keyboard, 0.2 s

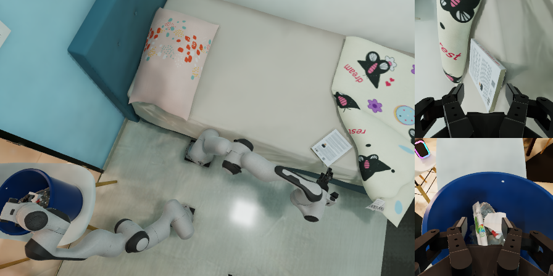R -836 1173 16, -69 71 15, 21 1 98, 51. L 689 1450 217, 50 38 77, -21 92 -32, 60. Camera 1742, 0 96 28, 100 0 0

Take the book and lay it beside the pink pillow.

R> x1 L> d4 f21 w6 i6 e2 l5
